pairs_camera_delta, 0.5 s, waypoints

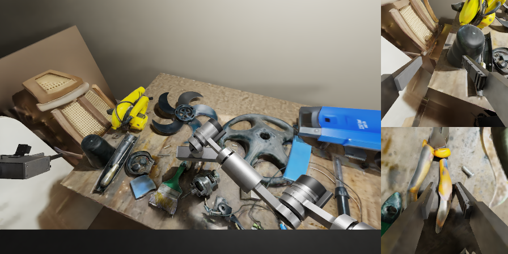R 45 147 817, 10 32 94, 99 3 -12, 28. L -492 99 633, 3 -7 100, 100 3 -3, 60. Base. Camera 731, -1 -66 -75

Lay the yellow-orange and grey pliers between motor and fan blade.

R: position x=+4 y=-23 z=-24 rotation rx=+0.4 ry=+0.5 rz=-0.1 grip=+41 | L: position x=+0 y=+0 z=+0 rotation rx=+0.1 ry=+0.0 rz=+0.0 grip=+1
